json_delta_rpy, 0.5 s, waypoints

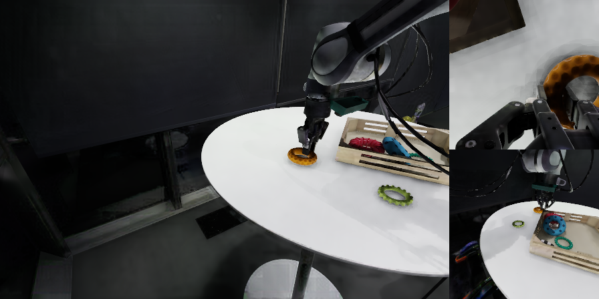R 678 32 23, -2 8 -100, -13 99 9, 25. Camera 284 561 360, 77 -43 -47, -51 -86 -4

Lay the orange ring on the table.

{"arm": {"position": {"x": 7.2, "y": 1.7, "z": -4.2}, "rotation": {"roll": 1.4, "pitch": -0.1, "yaw": 0.0}, "grip": 0.00}}
